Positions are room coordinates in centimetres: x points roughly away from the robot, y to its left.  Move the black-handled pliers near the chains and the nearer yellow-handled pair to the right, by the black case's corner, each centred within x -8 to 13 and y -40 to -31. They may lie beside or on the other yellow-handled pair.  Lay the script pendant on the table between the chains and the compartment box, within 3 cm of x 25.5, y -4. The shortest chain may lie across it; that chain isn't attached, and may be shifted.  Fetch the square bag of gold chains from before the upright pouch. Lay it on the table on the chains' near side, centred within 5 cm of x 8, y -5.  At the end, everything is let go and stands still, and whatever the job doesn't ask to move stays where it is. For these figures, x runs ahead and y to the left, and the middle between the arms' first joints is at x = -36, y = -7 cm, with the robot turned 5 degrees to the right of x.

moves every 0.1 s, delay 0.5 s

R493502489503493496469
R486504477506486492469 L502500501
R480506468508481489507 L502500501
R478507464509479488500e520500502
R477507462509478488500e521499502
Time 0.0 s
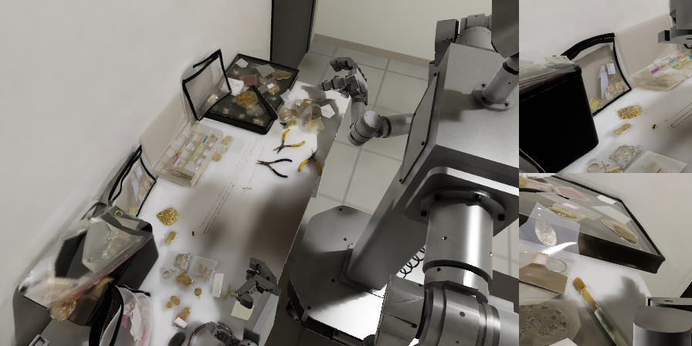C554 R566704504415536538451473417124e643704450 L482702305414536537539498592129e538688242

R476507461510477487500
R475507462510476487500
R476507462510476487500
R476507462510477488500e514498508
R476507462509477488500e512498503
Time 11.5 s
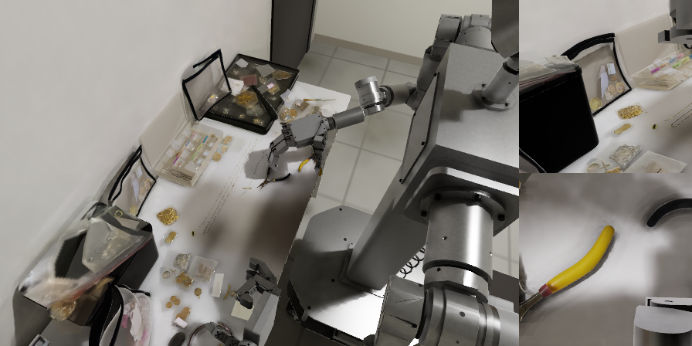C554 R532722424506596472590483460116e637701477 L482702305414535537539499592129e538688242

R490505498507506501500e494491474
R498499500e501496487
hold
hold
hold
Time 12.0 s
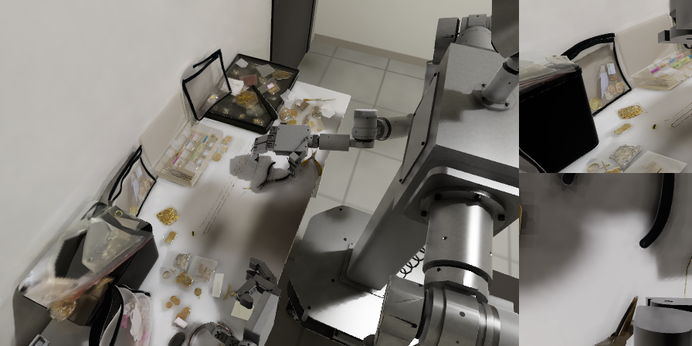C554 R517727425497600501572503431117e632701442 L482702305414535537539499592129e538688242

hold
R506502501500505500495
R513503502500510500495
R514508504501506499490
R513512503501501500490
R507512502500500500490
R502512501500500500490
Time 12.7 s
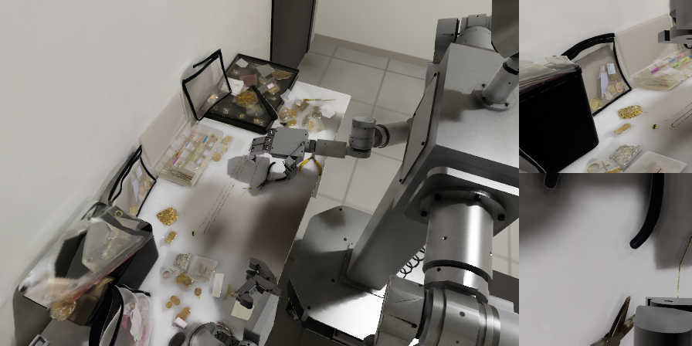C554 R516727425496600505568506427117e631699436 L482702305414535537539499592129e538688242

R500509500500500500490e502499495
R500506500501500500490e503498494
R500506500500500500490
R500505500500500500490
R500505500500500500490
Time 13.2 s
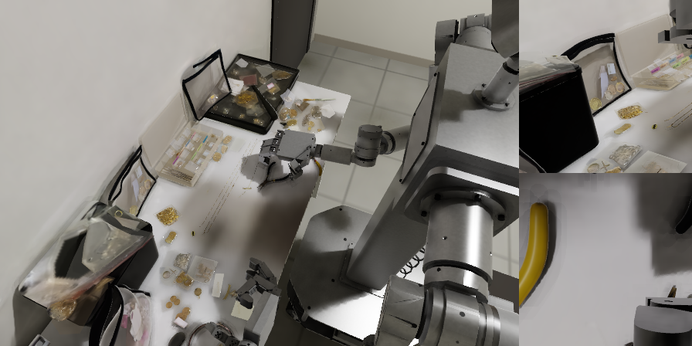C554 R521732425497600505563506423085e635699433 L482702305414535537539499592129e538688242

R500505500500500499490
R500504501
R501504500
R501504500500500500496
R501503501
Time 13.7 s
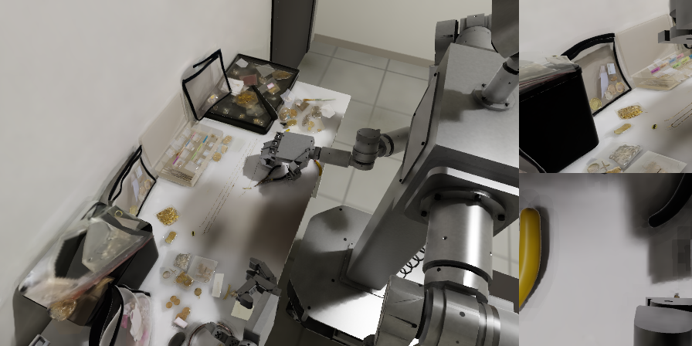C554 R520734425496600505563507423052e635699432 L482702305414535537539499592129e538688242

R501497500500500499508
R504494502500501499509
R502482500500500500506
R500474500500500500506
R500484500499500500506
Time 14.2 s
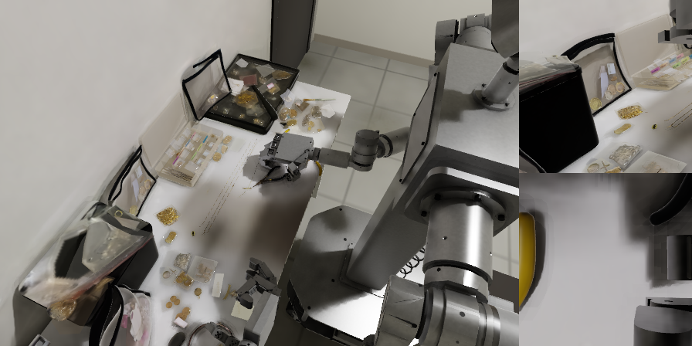C554 R519735425495600505563507423042e634698433 L482702305414535537539499592129e538688242

R500497499499500500507
R500500499500500500507
R500500500500500500507
R500500500500500500507
R500500500500500500507
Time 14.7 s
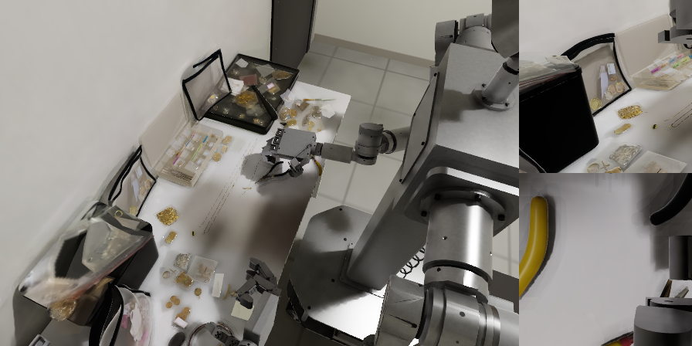C554 R521729426498600506563506423044e636698431 L482702305414535537539499592129e538688242

R504496509500498500506
R507492519500496500506
R511493527500494500507
R514495533500493500506
R517498542499492500505e523511547
R519500549499491500507e524509563
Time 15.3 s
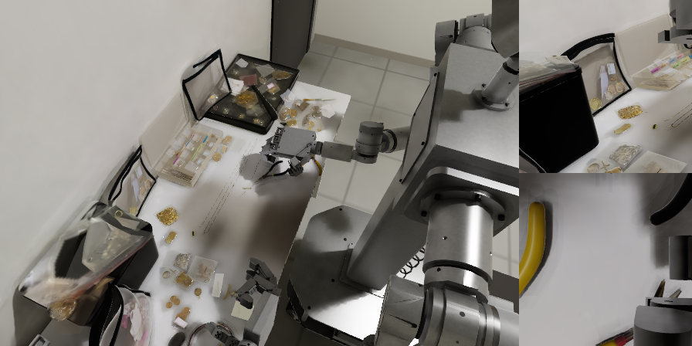C554 R521728426497600505564506423044e637699433 L482702305414535537539499592129e538688242

R520500551499490500507
R522500553500490500506
R520501549501490500507
R518502545501491500507
R515508537501493500506
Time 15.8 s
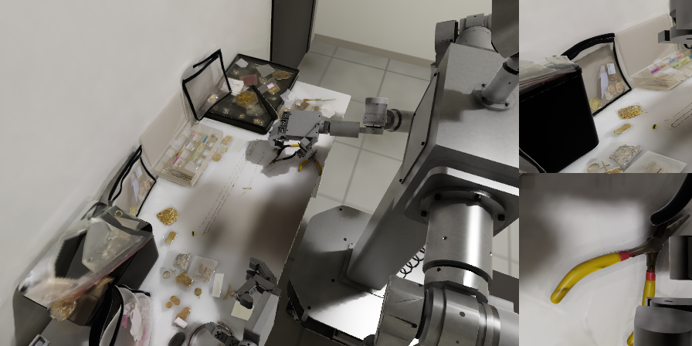C554 R529725444497600505573505432044e646703451 L482702305414535537539499592129e538688242

R512514528501495500506e516480534
R507515517500498500505e510489516
R503515510501500500506
R501509504501500500507
R501502501500500500507
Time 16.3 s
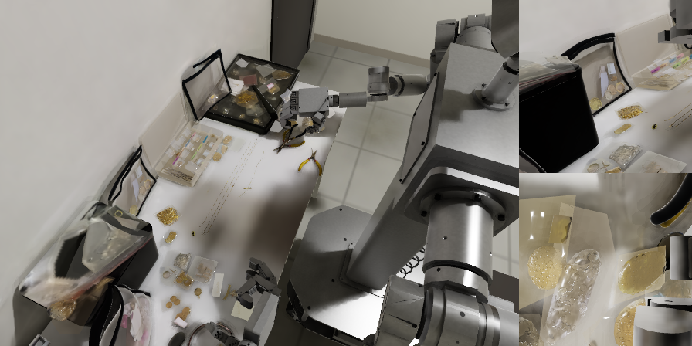C554 R539726471496600504583506445044e658698488 L482702305414535537539499592129e538688242

R500500500500500500506
R500500500500500500506
R500499500500500500540
R500498500500500500540
R500496500500500500528
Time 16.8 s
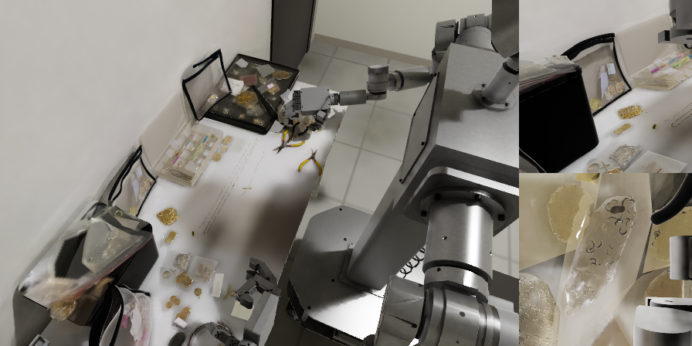C554 R542732477496600505585506448044e662693495 L482702305414535537539499592129e538688242

R500495500500500500517
R500489501500500500508
R500484500
R498481501
R497480501
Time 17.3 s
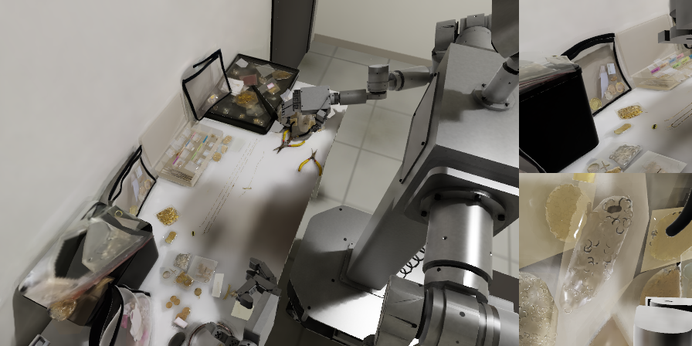C554 R541731477495600504585506447076e662693496 L482702305414535537539499592129e538688242

R498488501
R500497500
hold
hold
hold
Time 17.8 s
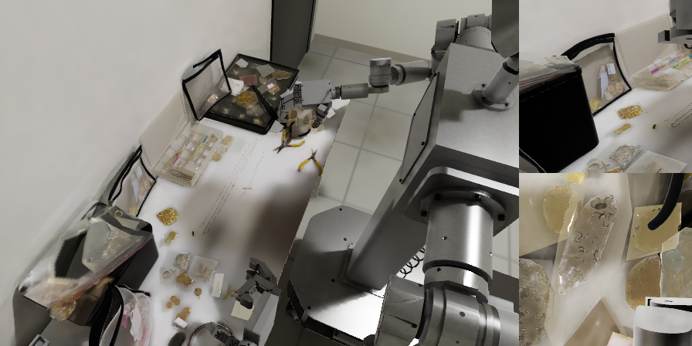C554 R541724478495600504585506447088e661691500 L482702305414535537539499592129e538688242

hold
R502499488499498503530
R504498475499496506530
R506498464498495510512
R507498457497494512500
R509502449499496506500
R509504445500498500500
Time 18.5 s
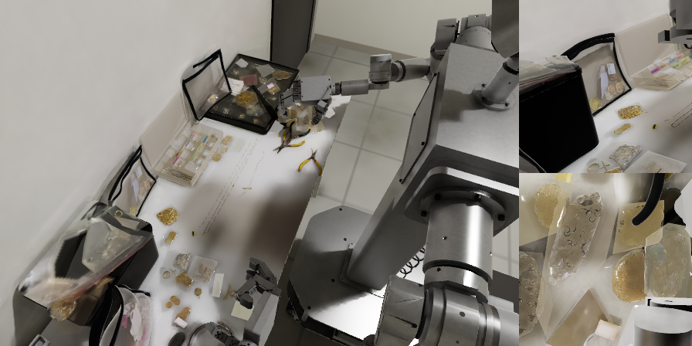C554 R541722477494600505585507448096e660691500 L482702305414535537539499592129e538688242

R508506446500499495500
R507507449501500492500
R507508457501501493500
R506507462500500494500e492505472
R504506471500500494500e492503478
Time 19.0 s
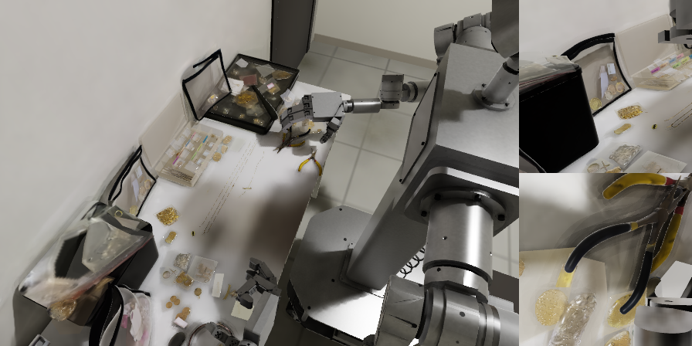C554 R545722455481598502588518455116e670697478 L482702305414535537539499592129e538688242

R503505478501501495500
R502502488
R500500498
hold
hold
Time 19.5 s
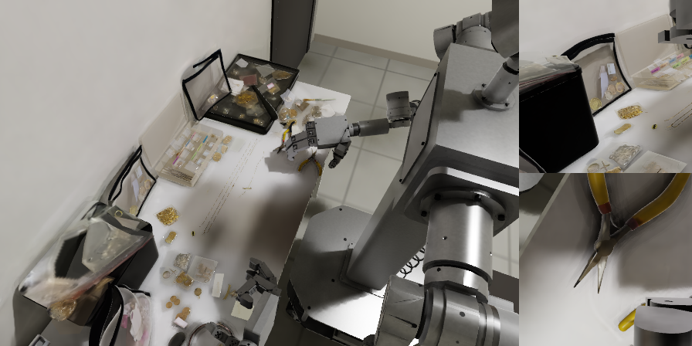C554 R549726431493600503589508456116e667701462 L482702305414535537539499592129e538688242

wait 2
R501503506500497500495
R502507513500494500495
R502510515500496500490
R502511514500499500490
R502512508500500500490e508497499
R501512501500500500490e507498492
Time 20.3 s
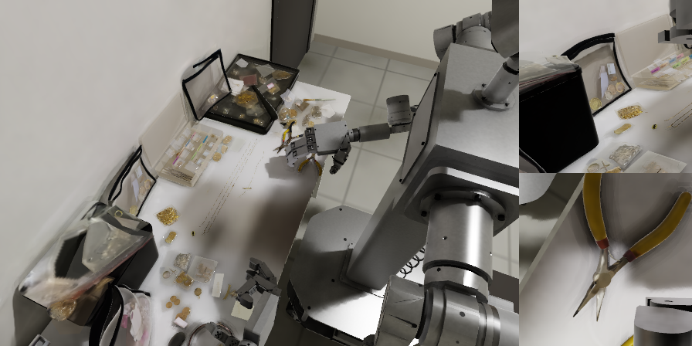C554 R549727427496600503590505456116e666702457 L482702305414535537539499592129e538688242

R500508499500500500490
R500505500500500500490
R500504500500500500490
R500505500500500500490
R500505500500500500490
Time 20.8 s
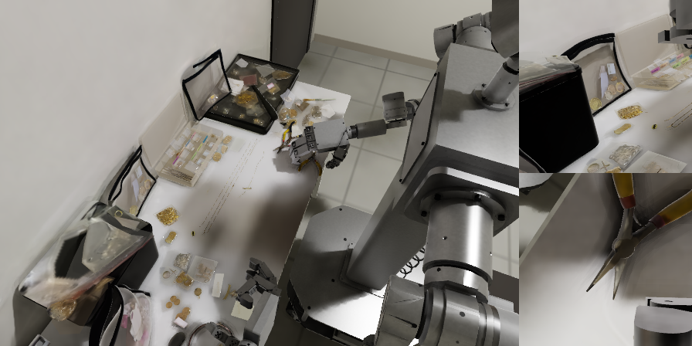C554 R550732433496600503591505460085e667701467 L482702305414535537539499592129e538688242

R500505500500500500490
R500505500500500500494
R500500500500500500490
R500500500500500500505
R501500501
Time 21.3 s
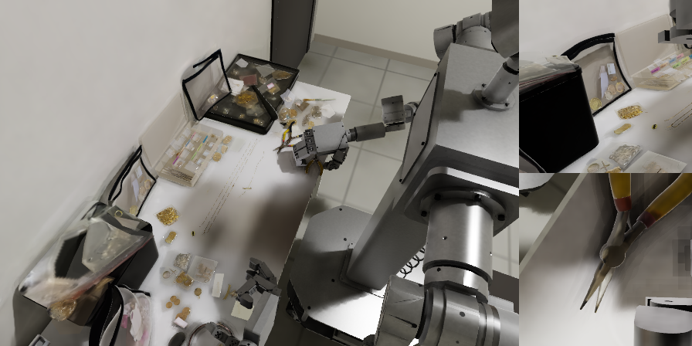C554 R550735432495600503591505460053e668701465 L482702305414535537539499592129e538688242

R500496500
R500495501
R500491502
R500489502
R500487502501501499500
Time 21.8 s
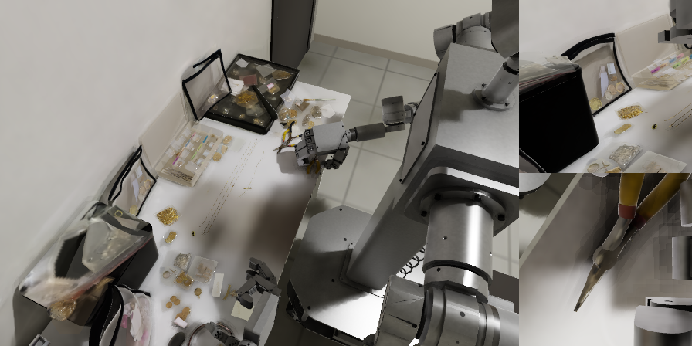C554 R549734432494600502591506460032e668701465 L482702305414535537539499592129e538688242

R500492501
R500498499
hold
hold
hold
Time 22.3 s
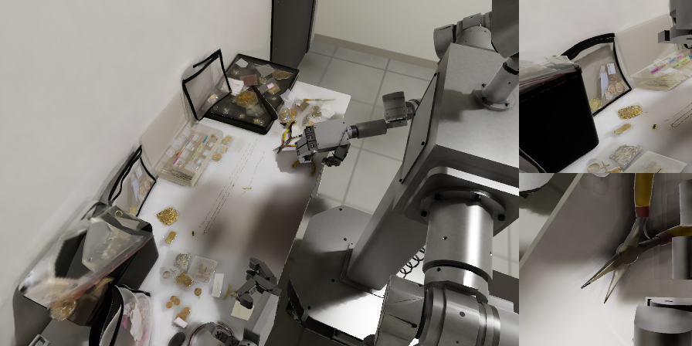C554 R550730433496600503591505459032e668701466 L482702305414535537539499592129e538688242

R493499495500509500540
R485498490500519500540
R483496489499522500540
R484496490500521500540
R491498495500512500535e494479445
R498499501501503500517e500491482
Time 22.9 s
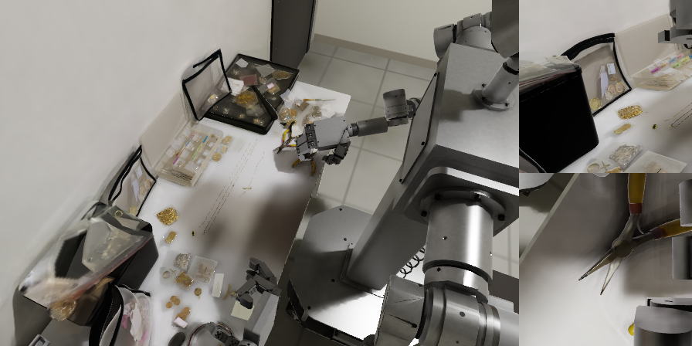C554 R549729433496600504590506456043e667700462 L482702305414535537539499592129e538688242

R500500500500500500506
hold
hold
hold
R504499505500497500495
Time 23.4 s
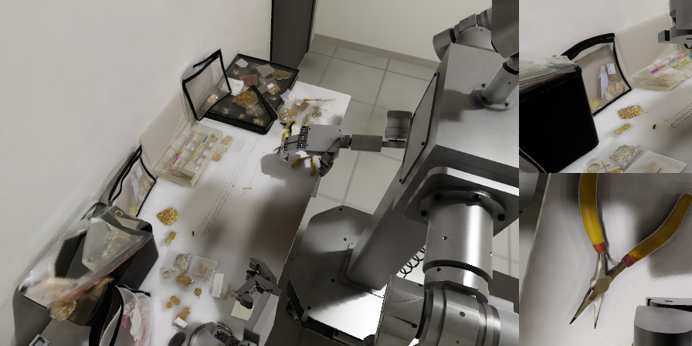C554 R543728428497600504574505432114e665694425 L482702305414535537539499592129e538688242

R508499511500495500495
R508506511500497500490
R508511510500499500490
R505512506500499500490
R501511501500500500490
R500508500500500500490e501496492
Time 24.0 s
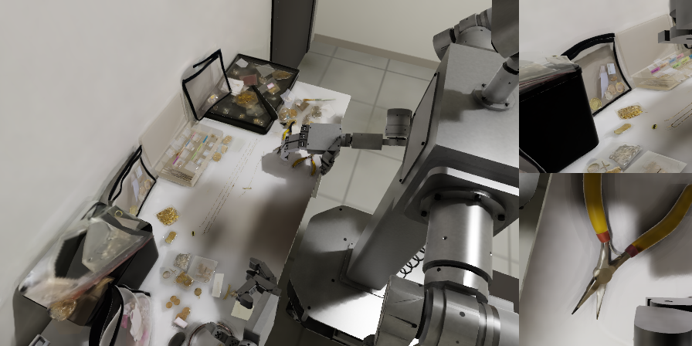C554 R544727429497600504575505434114e666694427 L482702305414535537539499592129e538688242

R500506500500500500490
R500505500500500500490
R500505500500500500490
R500505500500500500490
R500505500500500500490
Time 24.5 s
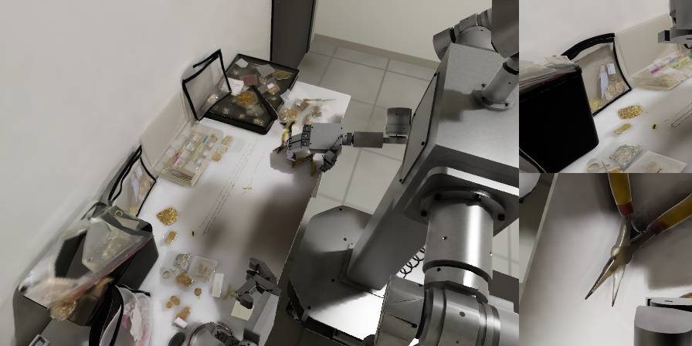C554 R546732433496600504577505436079e669695433 L482702305414535537539499592129e538688242

R500504500500500500496
R500504500500500500490
R500503500
R501502500
hold
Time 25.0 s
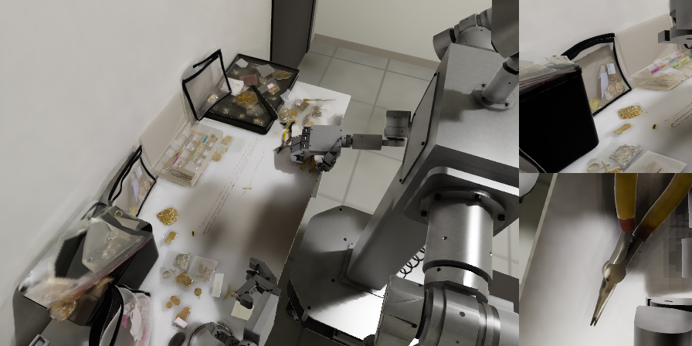C554 R546735433496600504577506436044e669694430 L482702305414535537539499592129e538688242

hold
R500497500
R500492500
R500482500
R500474500
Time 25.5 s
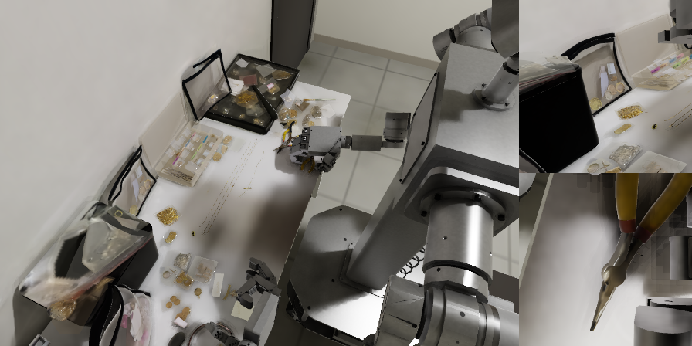C554 R545735433495600504577506436037e669694430 L482702305414535537539499592129e538688242

R501485499
R500497499
hold
hold
hold
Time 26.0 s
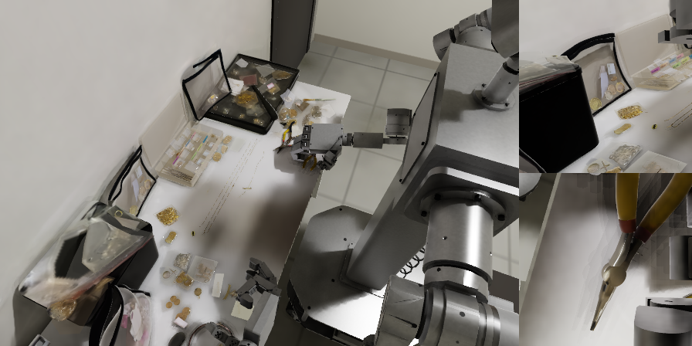C554 R546731434497600505576505435037e669695431 L482702305414535537539499592129e538688242

R502496507500496500500
R504493515500493500500
R506493522500490500500
R507494528500487500500
R509499532501486500500
R509501534501486500500
R507508528501490499500
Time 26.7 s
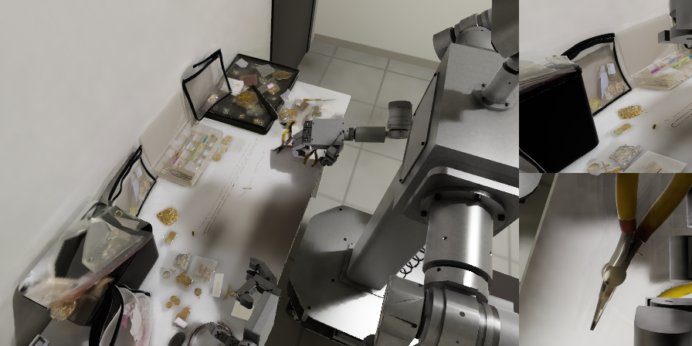C554 R547727435496600503579505439037e669697440 L482702305414535537539499592129e538688242

R505513521501494500500
R504514514
R503513506
R501507503
hold
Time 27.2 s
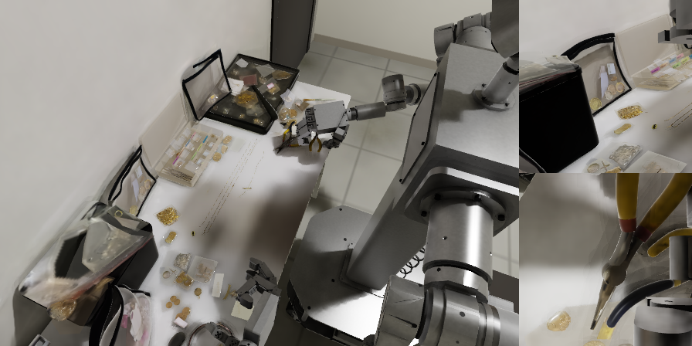C554 R551726451496600503590505458037e669698479 L482702305414535537539499592129e538688242

hold
hold
R500498500500500500540
R500498500500500500540
R500496500500500500533
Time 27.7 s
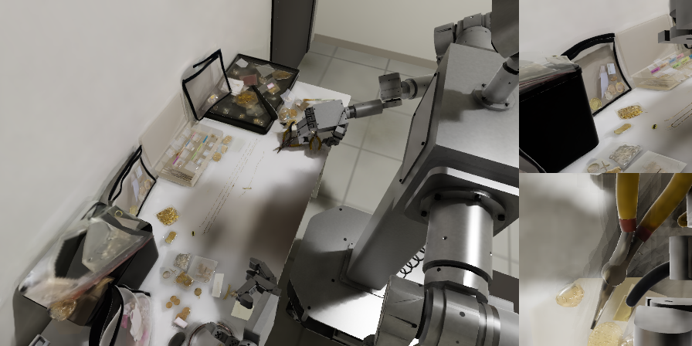C554 R552732456496600504592505462037e671694487 L482702305414535537539499592129e538688242

R500495500500500500522
R500489500500500500509
R500484500
R498478506
R496472513
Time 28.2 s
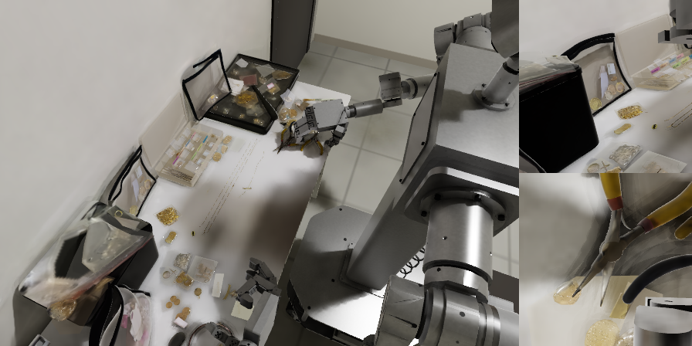C554 R552731456495600503592506461074e671694488 L482702305414535537539499592129e538688242

R496469515
R496469515
R496472513
R497477511
R498488506
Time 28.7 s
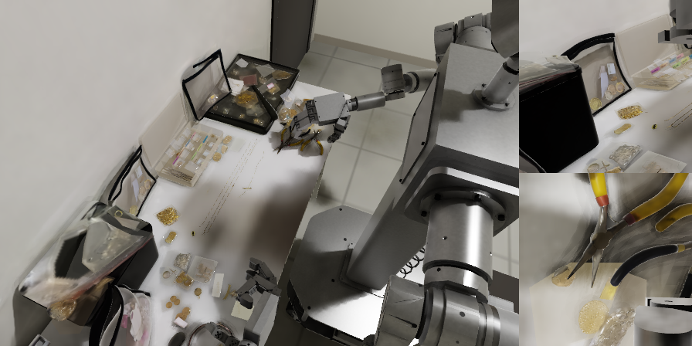C554 R552722457496600503592505461088e668693493 L482702305414535537539499592129e538688242

R500498501e497497505
hold
hold
hold
hold
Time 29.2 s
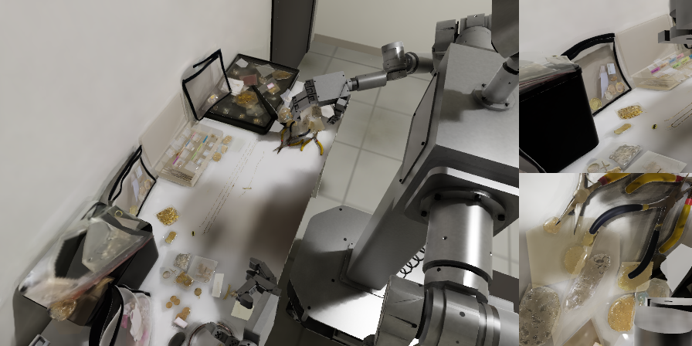C554 R550708464495600504592506462088e662688504 L482702305414535537539499592129e538688242

L500500513498492495460
L499500526497484490460
L499498532497480489496e511511511
L499498534496479487494e509509513
L499498533497479487500
L499498530496479488500
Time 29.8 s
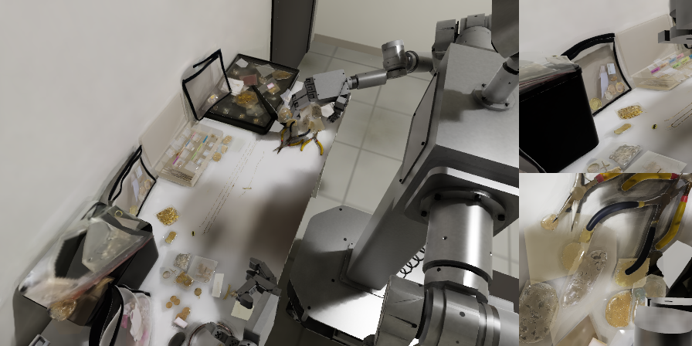C554 R550708465495600503592506461088e662687505 L482702306414538534537499593106e539689243

L499499528496478488500
L500500529496479488500
L502502529496479487500
L503502530496479488500
L503502531496478488500
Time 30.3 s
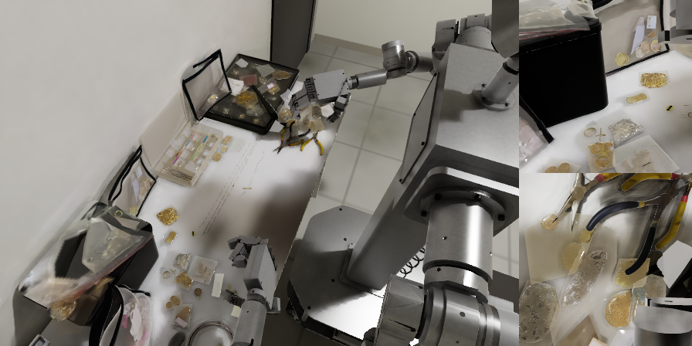C554 R550708465495600503592506461088e662687505 L483702322420561497498502600078e543695252

L503502531496478488500
L505505536503480489500
L508508542510481491500
L513512545514481491500
L515514546516480491500
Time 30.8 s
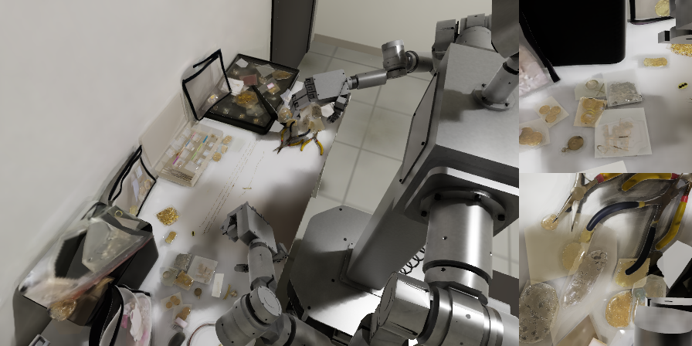C554 R550708465495600503592506461088e662687505 L484704338448577463459516590078e542698269

L518517546515480491500
L519519547515481492500
L522520549516481492500
L523521548516480491500
L524522544515481491500
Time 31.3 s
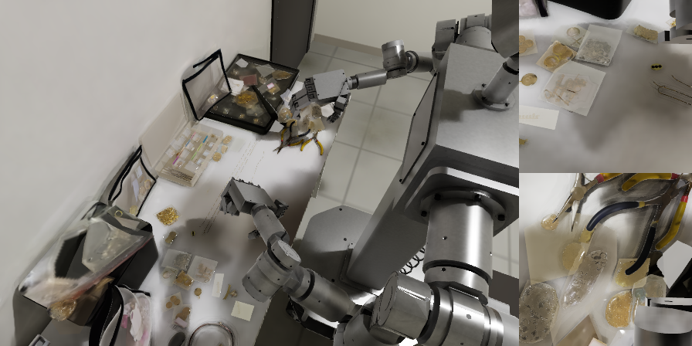C554 R550708465495600503592506461088e662687505 L488708360480590461431515571078e556699291

L522522540515482492500
L519518535513484493500
L516515529511486494500
L511511522509489496500
L509508517506492497500
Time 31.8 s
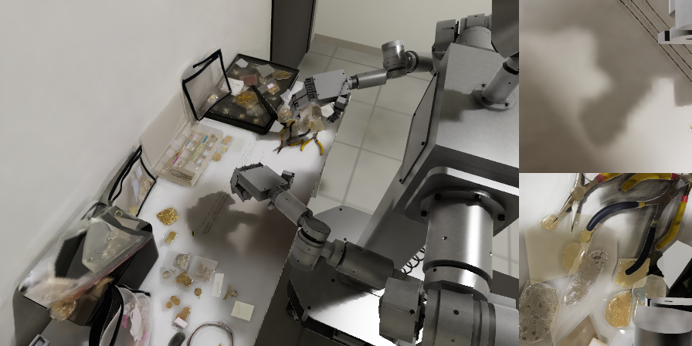C554 R550708465495600503592506461088e662687505 L499719386505599487412510546078e586694305

L503504508503495499500
hold
hold
hold
hold
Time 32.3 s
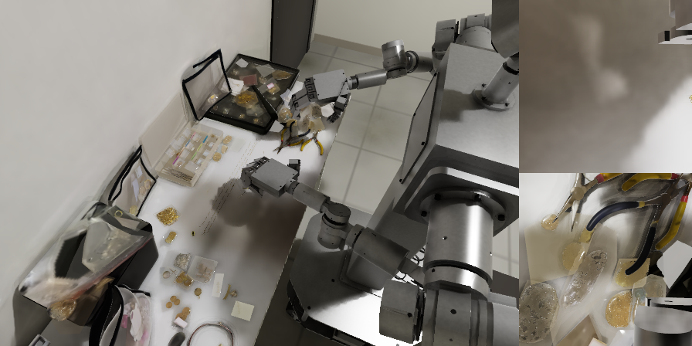C554 R550708465495600503592506461088e662687505 L509728402516598510404513524078e592690308

L501505499
L501509497
L500510497
L500509498
L500507499
L500506499
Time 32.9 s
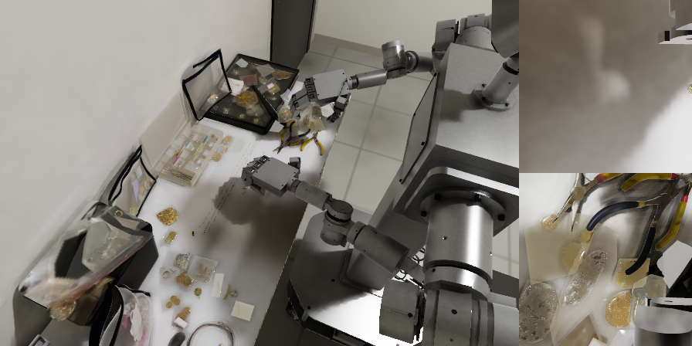C554 R550708465495600503592506461088e662687505 L509728403517598513403514522078e591690308

L500505500
L500504500
L500503500
L500504500
L500503500
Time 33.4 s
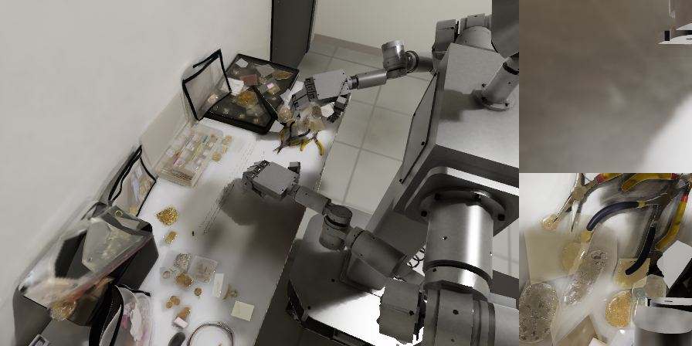C554 R550708465495600503592506461088e662687505 L509733403516598513403513522079e589692305

hold
hold
hold
hold
L498501495
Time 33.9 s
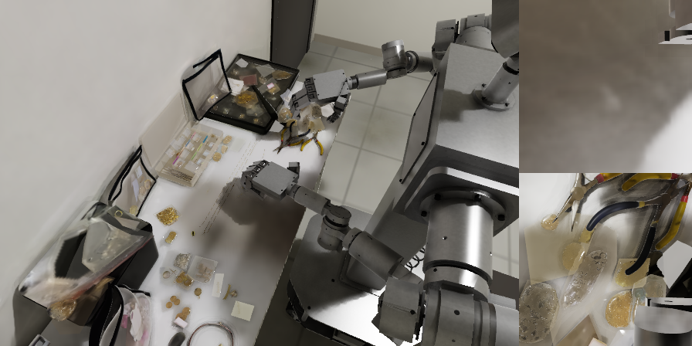C554 R550708465495600503592506461088e662687505 L509733403515598514403512521078e587693304

L496501490500499499500
L493502484499498499500
L491502481499498500500
L490502476500498500500
L488502472500498500500
L487502471
L487502470499498500500
L486502470
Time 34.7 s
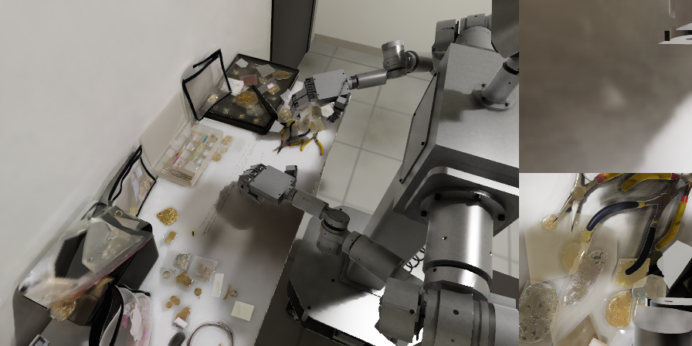C554 R550708465495600503592506461088e662687505 L506733398516598514403513520080e588694302

L486502470500498500500
L486502470
L487502470499498499500
L485502469
L484502469500498500500
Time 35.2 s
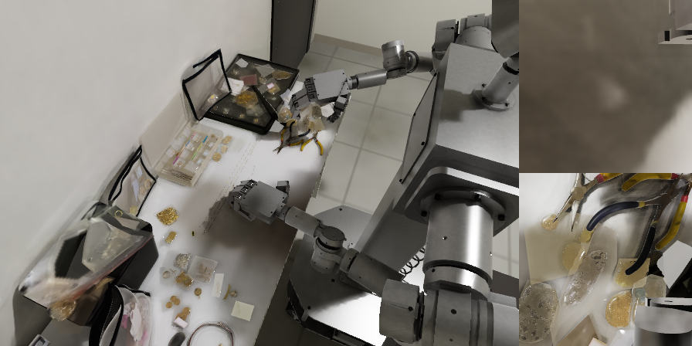C554 R550708465495600503592506461088e662687505 L499733383515598515402512516080e589696294

L483502470
L482502472499498500500
L479501477
L477501481500498500500
L474501489
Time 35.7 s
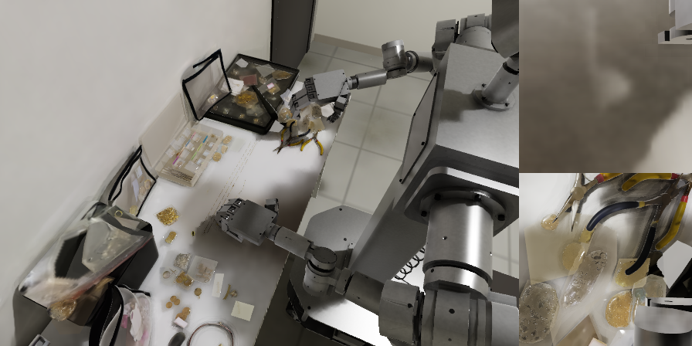C554 R550708465495600503592506461088e662687505 L491733367515597517402513512081e588699287

L473501497499498500500
L473500503e483501519
L474501506499498500500
L477500509
L479501510500498500500
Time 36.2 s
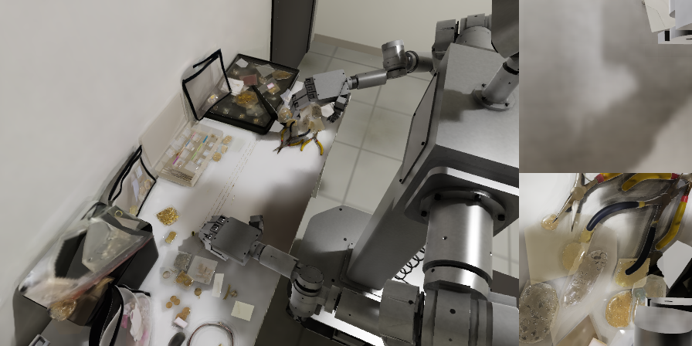C554 R550708465495600503592506461088e662687505 L479733355514597517401513509080e582701282

L482500511
L485500512500498500500
L492500507
L498500502
hold
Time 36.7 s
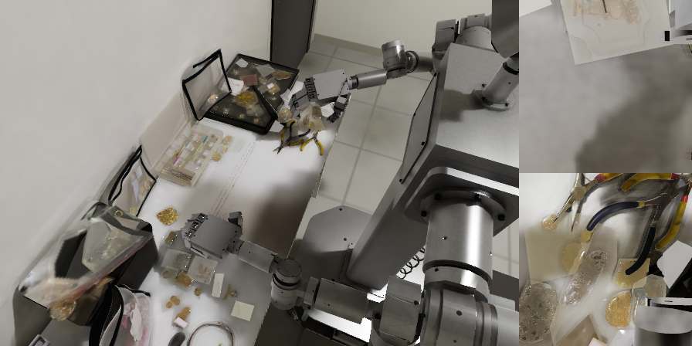C554 R550708465495600503592506461088e662687505 L465733357513598517401513505076e573701290

hold
hold
hold
hold
hold
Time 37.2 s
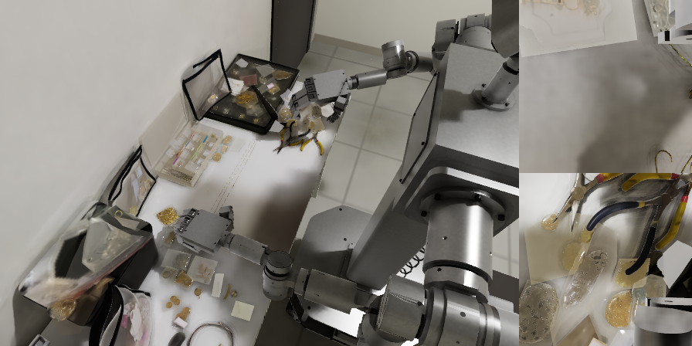C554 R550708465495600503592506461088e662687505 L460733361513598517401513503075e568700294

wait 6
L500501504502500500500
L498501508505501500500
L497501510503501500500
L498501511501501500500
L500501516
L501501519500502499500
L504500519
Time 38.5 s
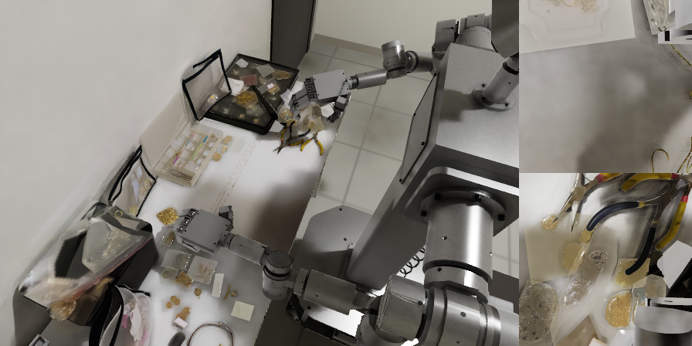C554 R550708465495600503592506461089e662687505 L460733362513597519401512503075e566701293

L507500519
L509501518500502500500
L510501518
L510501518
L510501518500502500500
